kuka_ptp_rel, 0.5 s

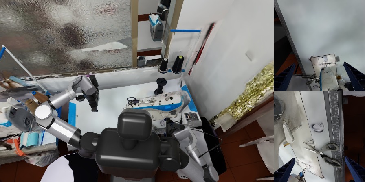R joints 23 -53 -5 -145 -49 65 23, 261 -253 121, 46 20 -87, -87 -8 -48, 103. L joints -92 93 -69 -114 109 88 -51, 327 276 307, 2 0 -100, 100 9 2, 103. Camera -169 -45 1369, 52 3 -86, 8 -100 1

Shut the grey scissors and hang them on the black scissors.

R: PTP_REL {A1 -13.72, A2 17.63, A3 11.76, A4 2.10, A5 14.83, A6 21.02, A7 31.94}
L: PTP_REL {A1 0.17, A2 0.12, A3 -0.06, A4 0.10, A5 -0.05, A6 0.00, A7 -0.01}
L: GRIP(103.4)
